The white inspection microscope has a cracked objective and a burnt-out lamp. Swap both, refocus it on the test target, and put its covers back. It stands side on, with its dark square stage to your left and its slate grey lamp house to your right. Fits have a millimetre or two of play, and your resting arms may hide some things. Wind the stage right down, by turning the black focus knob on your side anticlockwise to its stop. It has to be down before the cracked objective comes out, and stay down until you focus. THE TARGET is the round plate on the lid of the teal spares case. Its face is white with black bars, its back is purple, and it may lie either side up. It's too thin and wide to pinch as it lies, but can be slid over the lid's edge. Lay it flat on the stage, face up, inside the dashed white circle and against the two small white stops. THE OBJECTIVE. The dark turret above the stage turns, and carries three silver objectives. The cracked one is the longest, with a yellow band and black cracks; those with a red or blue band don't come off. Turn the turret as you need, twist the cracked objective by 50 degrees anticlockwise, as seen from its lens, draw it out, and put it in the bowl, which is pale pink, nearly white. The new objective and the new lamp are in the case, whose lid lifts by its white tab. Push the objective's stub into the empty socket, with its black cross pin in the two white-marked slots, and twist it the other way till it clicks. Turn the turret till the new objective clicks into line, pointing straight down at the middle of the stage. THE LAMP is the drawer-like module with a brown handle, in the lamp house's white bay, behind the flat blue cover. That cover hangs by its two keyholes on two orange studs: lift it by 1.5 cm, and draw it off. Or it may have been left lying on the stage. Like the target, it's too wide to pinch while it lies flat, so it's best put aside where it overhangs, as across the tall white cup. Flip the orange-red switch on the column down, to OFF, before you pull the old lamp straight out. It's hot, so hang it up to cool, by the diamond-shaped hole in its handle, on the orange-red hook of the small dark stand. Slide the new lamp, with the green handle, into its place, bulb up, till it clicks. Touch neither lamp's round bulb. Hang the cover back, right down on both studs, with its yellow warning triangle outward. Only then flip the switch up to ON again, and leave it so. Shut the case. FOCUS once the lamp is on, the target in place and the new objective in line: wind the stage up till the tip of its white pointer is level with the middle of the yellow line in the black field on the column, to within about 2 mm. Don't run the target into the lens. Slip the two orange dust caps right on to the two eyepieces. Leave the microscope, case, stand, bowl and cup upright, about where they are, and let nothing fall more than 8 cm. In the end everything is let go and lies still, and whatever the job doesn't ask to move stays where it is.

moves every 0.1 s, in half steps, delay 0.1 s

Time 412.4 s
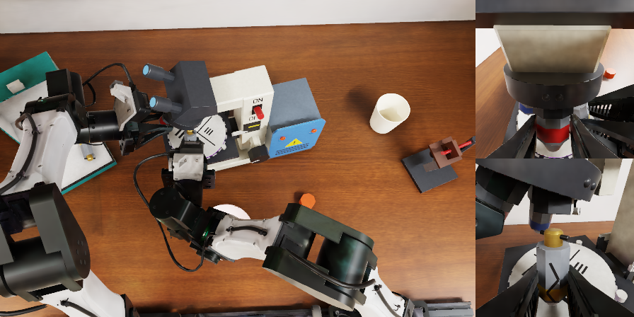C568 R476687334498512599600504501024 L467674338590534528529501404036

R500494500
R500494500
R500494500
R498492478 L481492495
R499490456 L460484488
R503492431492494503490 L442478493507498503500
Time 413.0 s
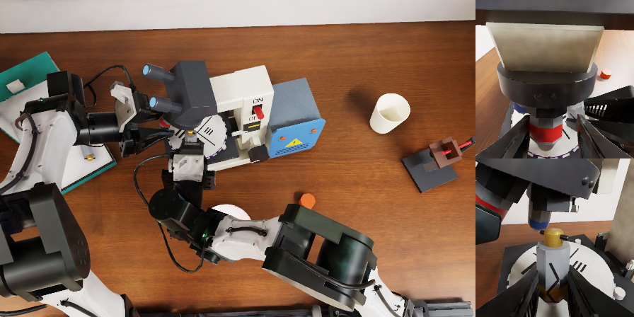C568 R476688332498512599600503501024 L467674336590535526529496404042

R509486419487492504490 L429484501513492504500
R509476442490496514490 L446500507511494504500
R518474446485496521490 L457516509503488506500
R531486442476496516490 L461524510495480507500
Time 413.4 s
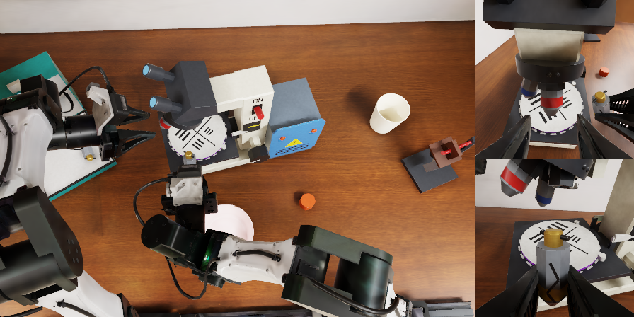C568 R477688320494521598600497506024 L459670334589535530533498405042

R534490438474496516490 L460532505487472508500
R533486440468496526490 L462534490477464506500
R541492443461498523490 L462532488472458505500
R532496458467500522490 L470526489472464503500
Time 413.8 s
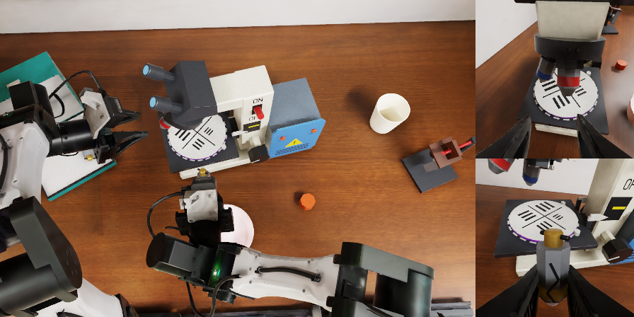C568 R486688310494536593599493509024 L454674335582539541544502410042

R528498463463502522490 L468534489468460501500
R536508462456502515490 L460540492470454503500
R535510464450504514490 L454544491468448503500
R525506469448506517490 L452544490466444504500
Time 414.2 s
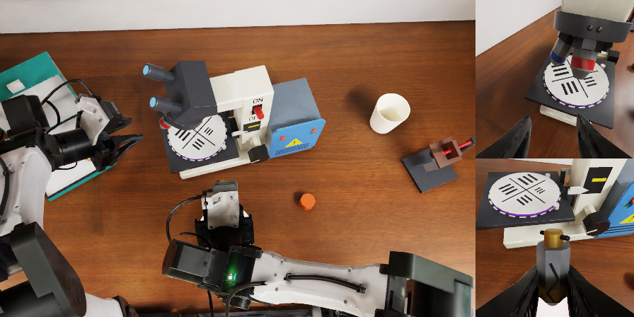C568 R495688303495554584600495509024 L449678335572545552560497420042

R510510474446506515490 L450546492466442504500
R497506480444506517490 L448550492466440504500
R483506481444504517490 L444550493466440506500
R478508477444502517490 L442550491468440505500
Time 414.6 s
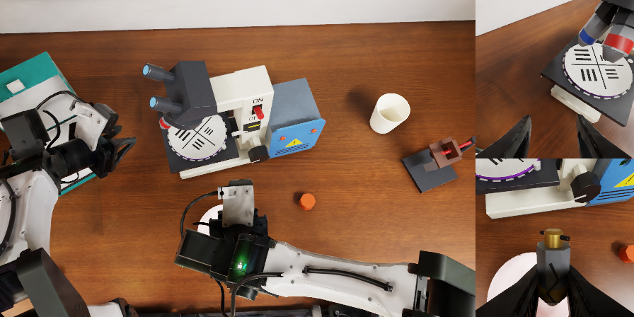C568 R501691298499575566600496506024 L444683334556554563578491438042

R469512475444502515490 L440548492471438507500
R467520471443500511490 L440548492473438508500
R461532470443500509490 L440548492473438508500
R462544466440500506490 L438548490475438508500
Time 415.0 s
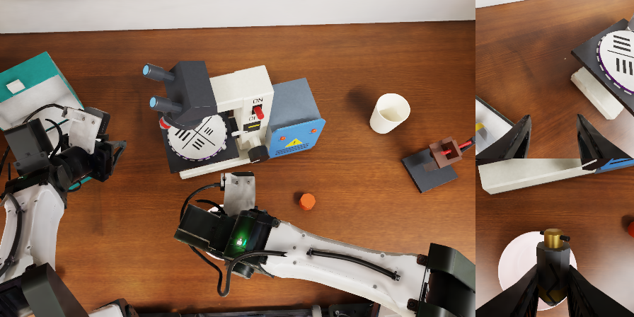C568 R500693295497590544600501503024 L436688333535564569592488463042

R461548462440502504490 L442546489475440510500
R461546460440504504490 L441544487475440510500
R465532471456502505490 L441540487478440512500
R473516482473502507490 L439540486480440511500
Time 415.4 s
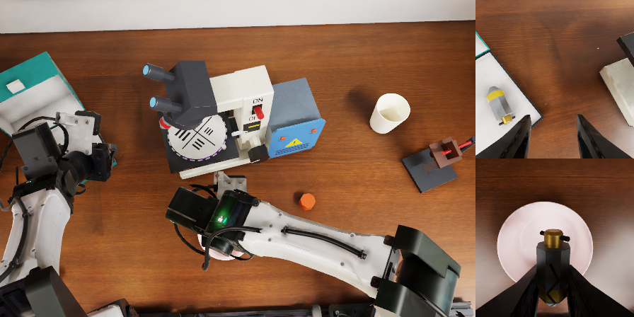C568 R496700290499598517600500501024 L429694332515573567599489490042

R479504493485500509490 L451532488485454509500
R482500501491500506490 L455530487485456509500
R486500502493500505490 L460532488485460509500
R485500507495500505490 L462534488485460509500
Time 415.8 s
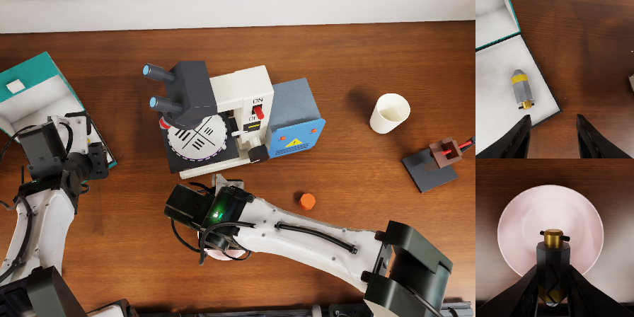C568 R495701288498599510600502500024 L424696331498577564599493511042

R490502504 L468532489489468506500
R494502501 L468532491489470506500
L470530491489472506500
L472534490489472506500
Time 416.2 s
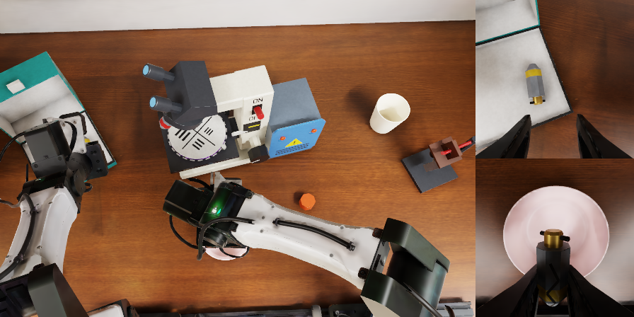C568 R494701288497600508600503500024 L420698330489579560597495524042

L472530492489470506500
L470528493491470506500
L475522494493478505500
L479516497495484505500
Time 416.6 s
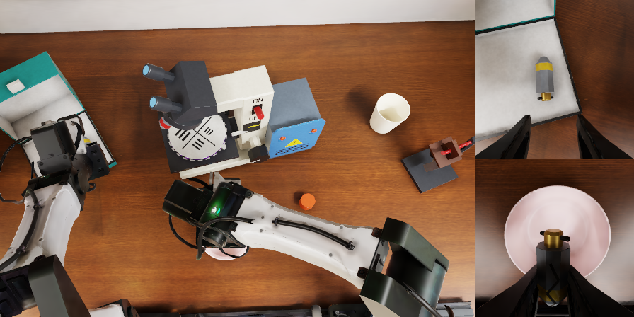C568 R494702288496600508600504500024 L418701329482581556594497534042

L484514499495488505500
L486514500497492505500
L488512500497492505500
L488512500497494505500
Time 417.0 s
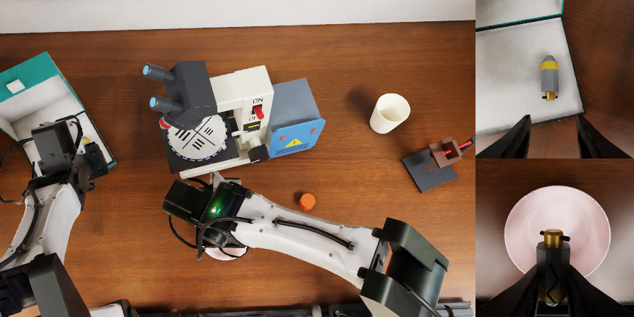C568 R494701288496600508600504500024 L417701329479581555593498537042

L492510499497494505500
L494506501
L496502501
hold
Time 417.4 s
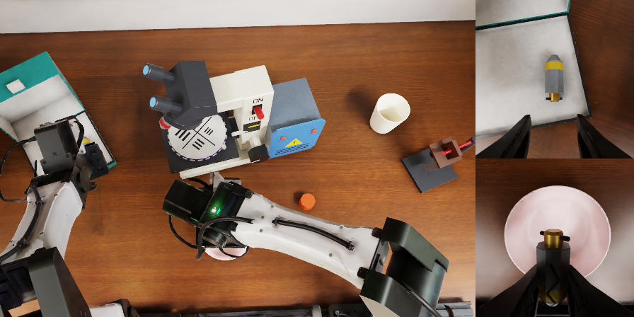C568 R494702288496600508600504500024 L416703329477581553592501540042

hold
hold
hold
R503522504 L497514509
R503542504 L495530519
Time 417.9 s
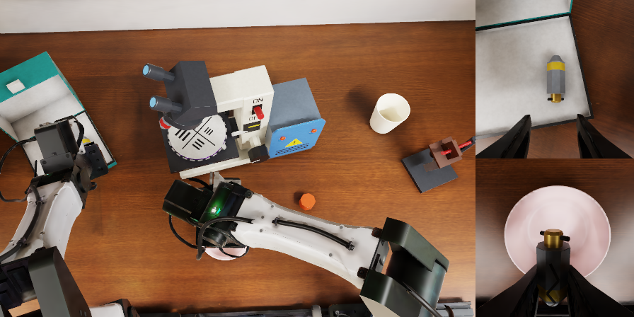C568 R493702288496600508600504500024 L416703329476581553592501540042

R507564505 L492544524
R522576496497500492490 L491544522500502498500
R525562494496500490490 L494526515
R523550492497498492490 L496516511
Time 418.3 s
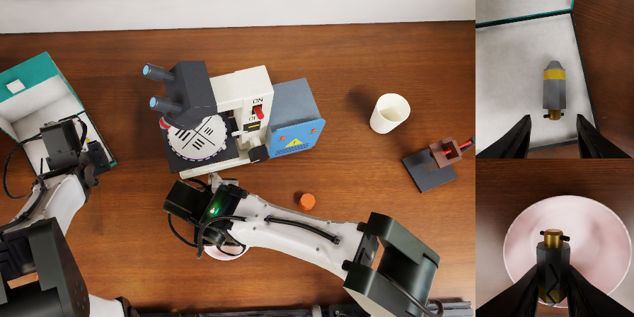C568 R492709290494599509600506500024 L414710333476581553591501540042

R517544495 L498512511
R519546495 L498514511
R521544492497500494490 L498510511
R521536491497500494490 L500504510
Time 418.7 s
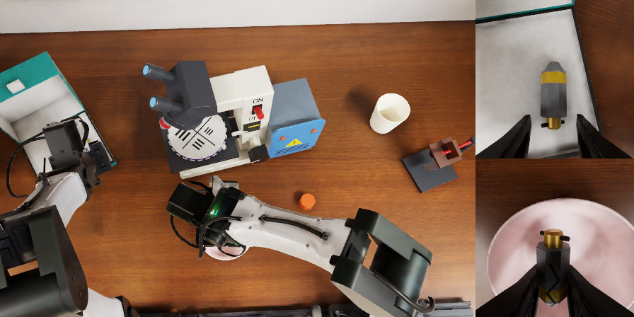C568 R492714291494599509600506500024 L414713334476581553591501541042

R519526491497500494490 L498504512
R519520491497500494490 L497506517
R517518491 L497508517
R517516491 L495506519
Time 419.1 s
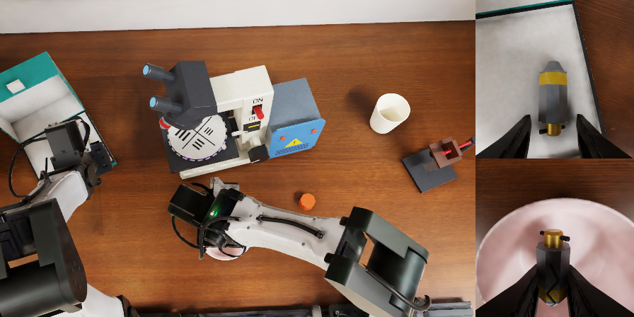C568 R493716291495599509600505500024 L414715335476582553591501541042

R517516491 L495498519
R517516491 L497496517
R513514494 L498496511
R508508497 L498496511
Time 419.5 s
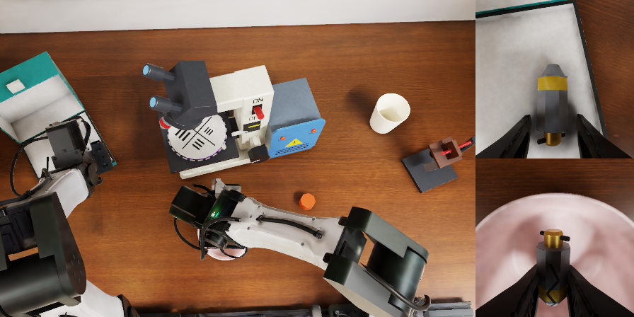C568 R494717290497600508600504500024 L413716336476581553591501541042

R504504497 L499496508
L499496508
L497494507
L499496506
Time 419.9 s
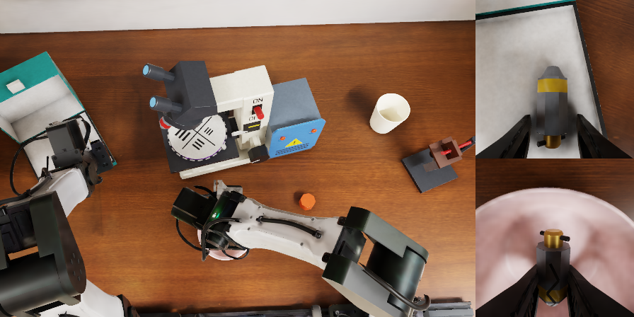C568 R495718290497600508600503500024 L413716337476581553591501540042

L499496504
hold
hold
hold
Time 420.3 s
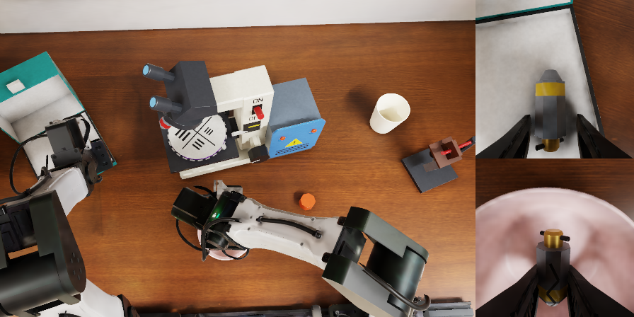C568 R495718290497600508600503500024 L413716337476581554592501539042

hold
hold
hold
R498498500500498500518 L500498500500500500472
R498498500500498500518 L500498500500500500472
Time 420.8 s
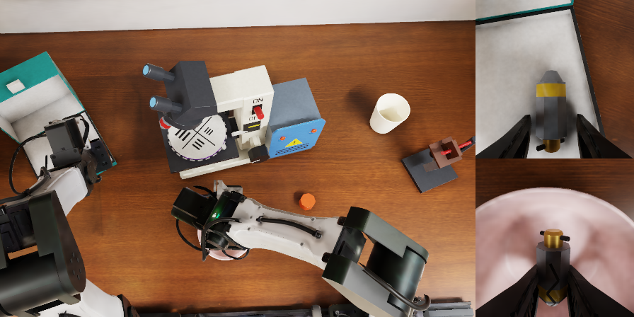C568 R495718290497600508600503500027 L413716337477581554592500539034

R498498500500500500511 L500498500500500500488
L500500500500500500491
L500500500500500500491
L500500500500500500491
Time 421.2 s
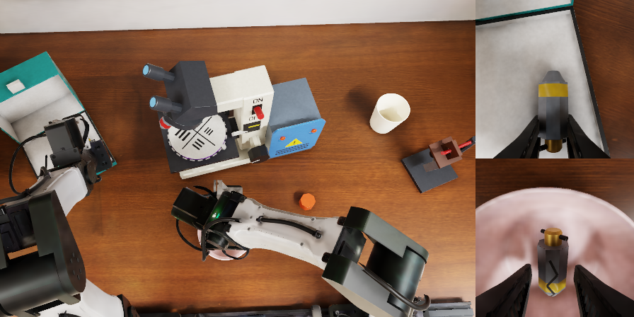C568 R495718290497600508600503500040 L413716337477581554592500539024

R498474500
R498448500
R490418504
R477394510504500512500
R474392516518492521500
